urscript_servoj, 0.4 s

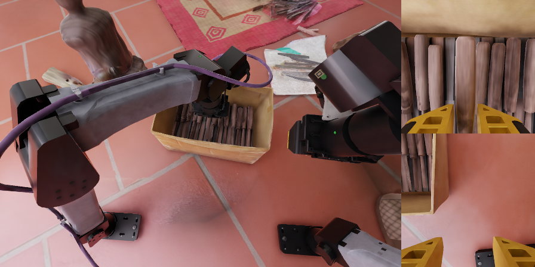R joints 36 72 81 -88 12 41, 194 -199 241, 29 -4 -96, -11 -99 1, 38. L joints -45 118 100 -57 -13 -37, 350 3 111, 34 -3 -94, -11 -99 -1, 16. Camera 57 1 559, 42 6 -90, 6 -100 -4
servoj([0.6278, 1.2493, 1.4176, -1.5285, 0.2036, 0.7134]) # right
rq_move(150) # right
servoj([-0.7877, 2.0563, 1.7466, -0.9867, -0.2272, -0.6441]) # left
rq_move(210) # left

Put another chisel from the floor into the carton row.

rq_move(147) # right
servoj([-0.7867, 2.0668, 1.6703, -0.9093, -0.2243, -0.6440]) # left
rq_move(255) # left
